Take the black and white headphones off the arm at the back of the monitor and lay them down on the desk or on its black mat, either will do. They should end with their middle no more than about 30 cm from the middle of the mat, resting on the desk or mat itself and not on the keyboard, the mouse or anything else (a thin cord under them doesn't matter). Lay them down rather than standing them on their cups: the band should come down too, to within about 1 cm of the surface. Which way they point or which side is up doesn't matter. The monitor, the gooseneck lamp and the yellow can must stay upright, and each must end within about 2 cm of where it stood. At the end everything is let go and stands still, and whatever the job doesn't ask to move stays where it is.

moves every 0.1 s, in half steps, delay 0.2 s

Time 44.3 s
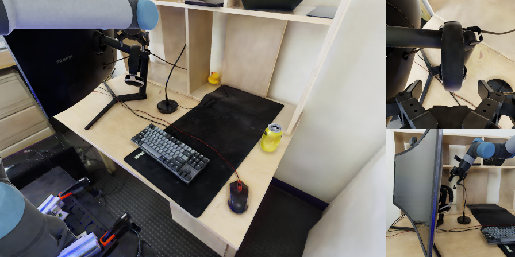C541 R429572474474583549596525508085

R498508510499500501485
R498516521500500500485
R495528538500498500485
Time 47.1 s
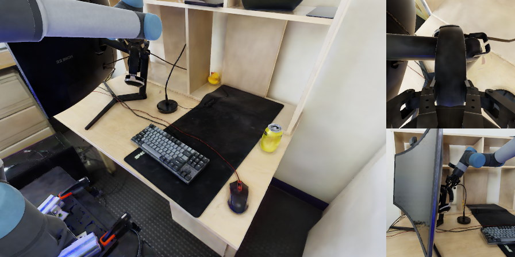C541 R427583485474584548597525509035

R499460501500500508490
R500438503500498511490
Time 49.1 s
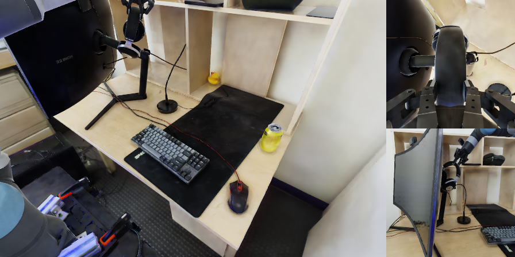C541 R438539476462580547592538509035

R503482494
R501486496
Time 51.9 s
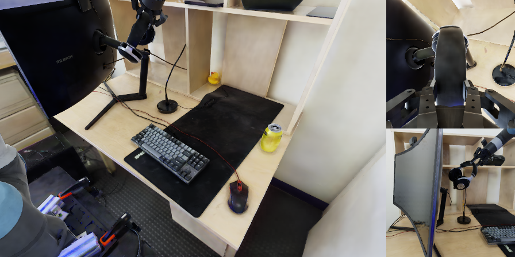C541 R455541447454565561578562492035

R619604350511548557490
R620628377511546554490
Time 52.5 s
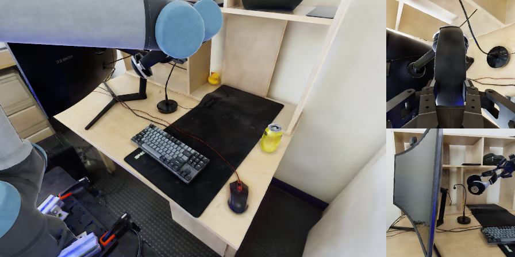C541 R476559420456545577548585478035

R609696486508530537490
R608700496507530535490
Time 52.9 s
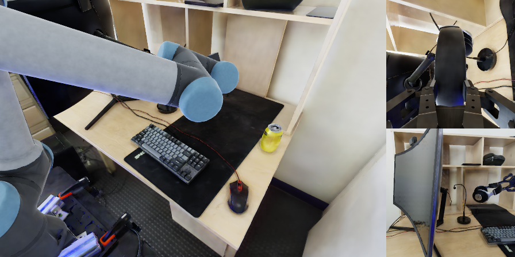C541 R490581416460535585529592475035

R585698504505524528490
R561686505504518521490
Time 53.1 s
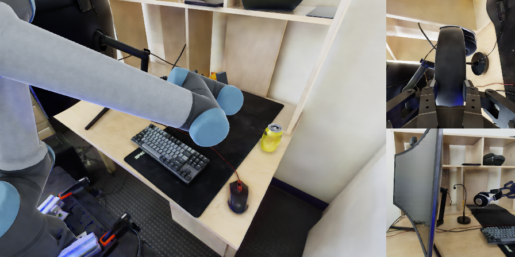C541 R496593416463531587521594475035

R538674508503512514490
R520644506503506509490
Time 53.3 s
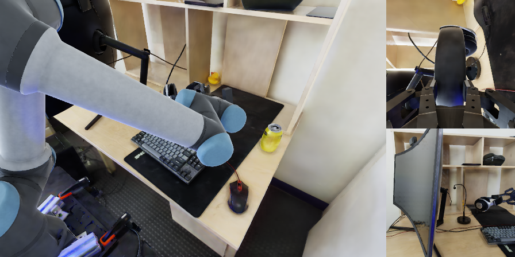C541 R502605416466528589514596475035

R510618504
R503590503
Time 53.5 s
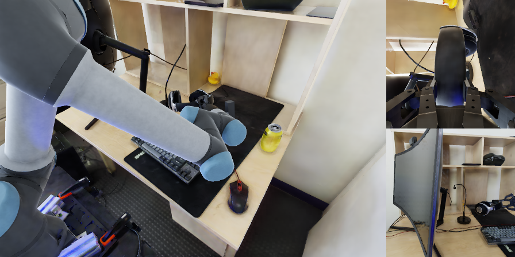C541 R505616417467527591510596475035

R501568501
R500546500
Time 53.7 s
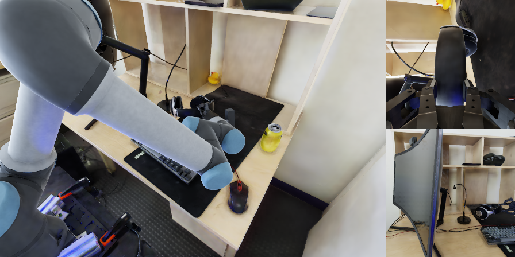C541 R506623417468526591509597476035

R499528501
R497518500
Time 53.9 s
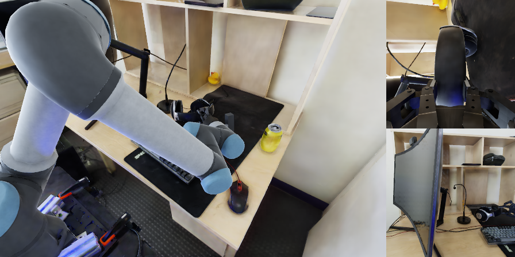C541 R506628417468526591509597476035

R497512500
R497508500
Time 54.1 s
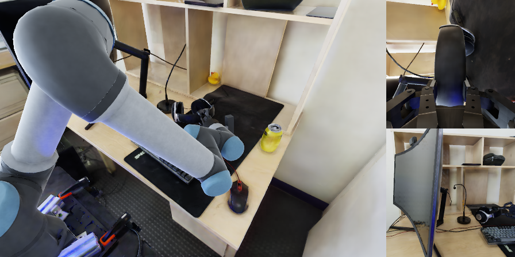C541 R506629417468526591509597476035

R497506500
R497504500
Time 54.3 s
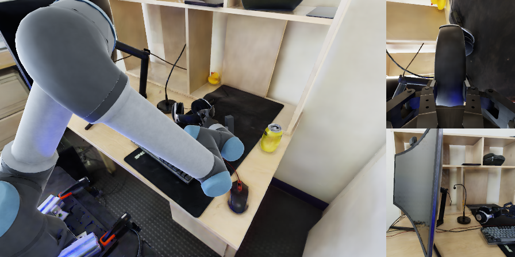C541 R506630417468526591509597476035

R497504500
hold
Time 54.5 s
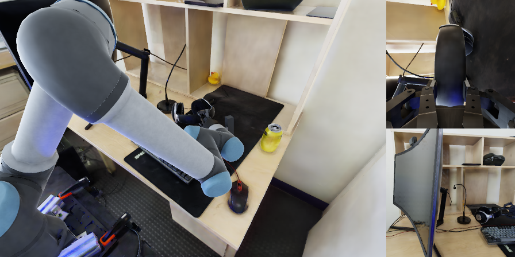C541 R506630417468526591509597476035

hold
hold
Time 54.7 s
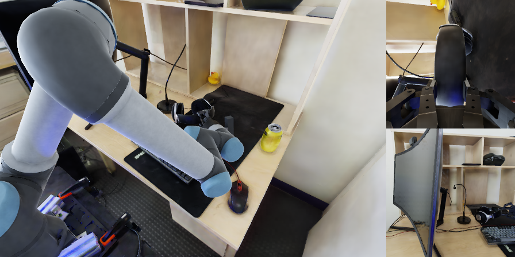C541 R506631417468525591509597476035

R500506497500500500540
R501514496500500500540
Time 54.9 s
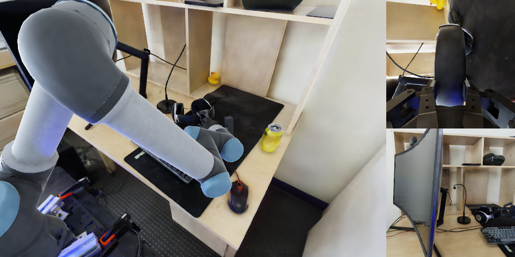C541 R506631417468525591508597476035

R503524492500500500540
R503532489499500499540
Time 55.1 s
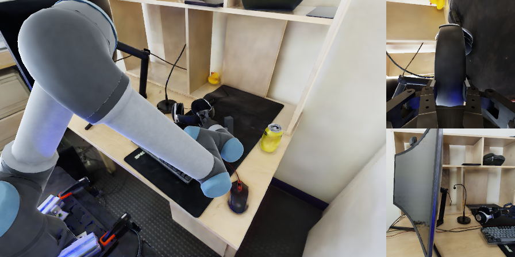C541 R506631417468525591508597476035

R506536486499500499540
R507538485499500499528
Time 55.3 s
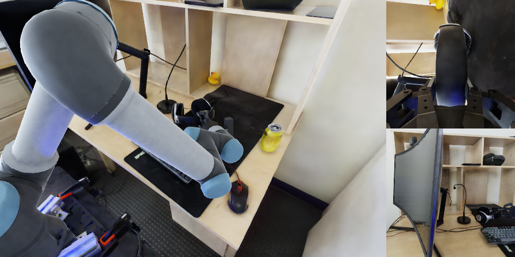C541 R506632417468525591508597476049

R513532473500500500513
R516524462501502499510
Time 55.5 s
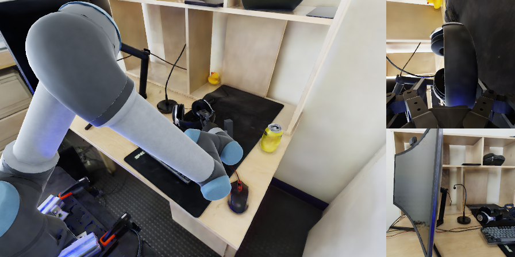C541 R505635416467526591508597476073

R522514451501502499505
R526506444
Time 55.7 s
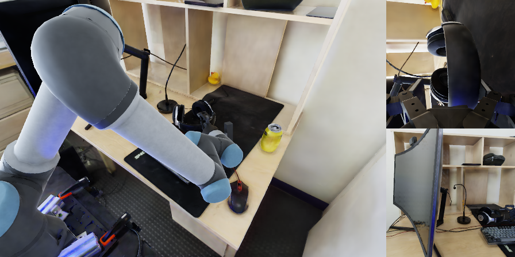C541 R506637415467526591508597475082

R526486441497500497500
R528468442493500496500
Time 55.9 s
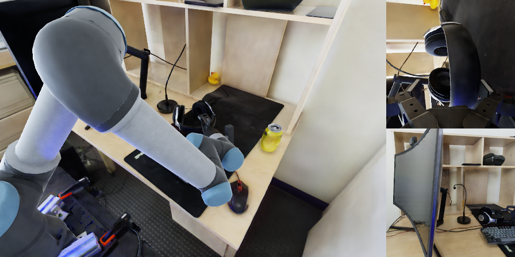C541 R506638412468526591508597476085

R523430452487500493500
R520396463482500490500
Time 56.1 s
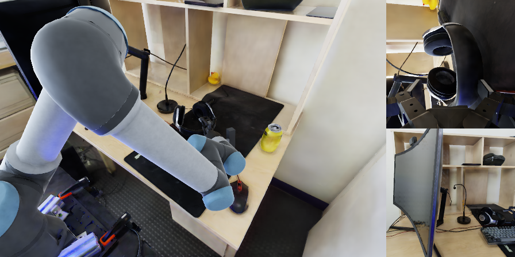C541 R507639409468526591507597475085

R517368472476500487500
R513348479470500487500
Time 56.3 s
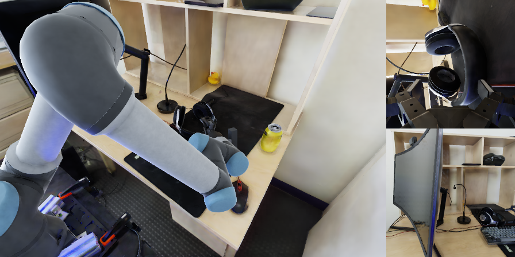C541 R509636406468528590508596473085

R512346483470500487500
R511348486470500487500
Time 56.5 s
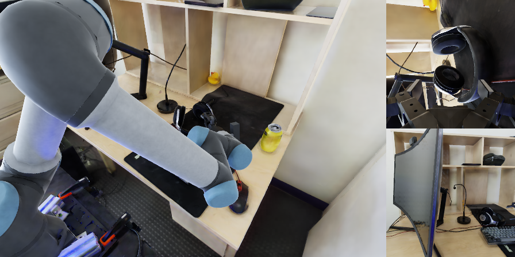C541 R509629404468533589510594468085

R509368489475502488500
R509386492479502490500
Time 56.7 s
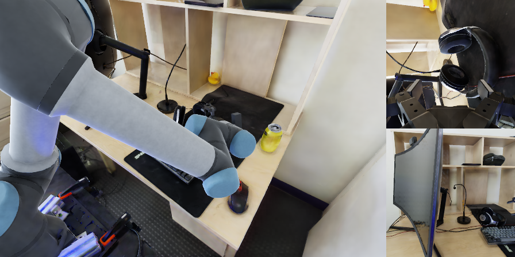C541 R510620403469539586512592462085

R506418494486500491500
R506444497492500494500
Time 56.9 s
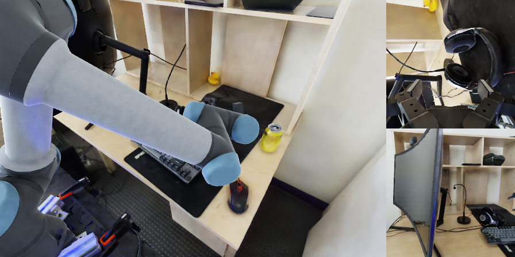C541 R510612403469545584514589457085

R506464497496500496500
R504476499
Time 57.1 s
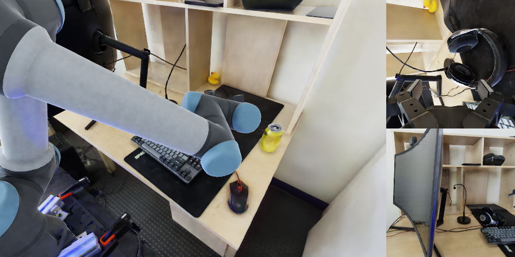C541 R510607402470548582515588454085

R504484499
R504486499
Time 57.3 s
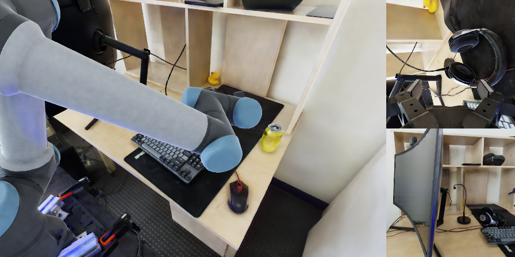C541 R510606402470549582515587453085

R504490499
R503492500
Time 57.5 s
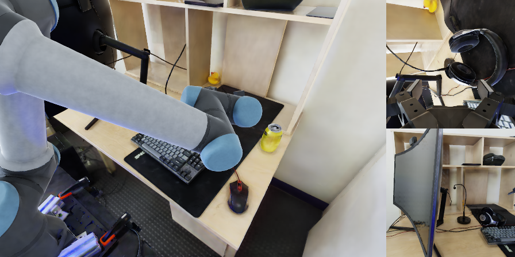C541 R510605402471550582515587453085

R503496500
hold
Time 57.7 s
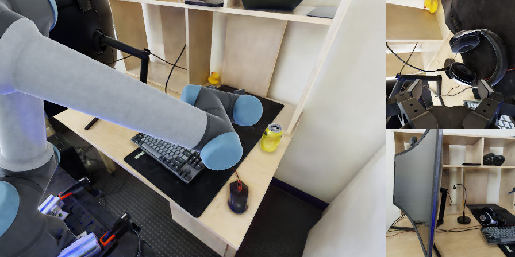C541 R511604402471550582516587453085

hold
hold
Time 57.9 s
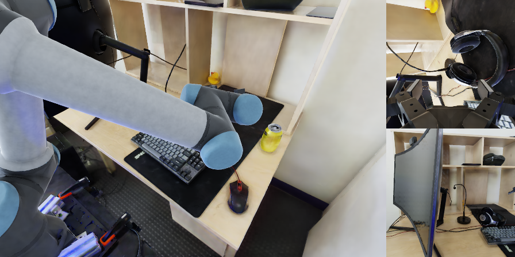C541 R511604402471550582516587453085

hold
hold
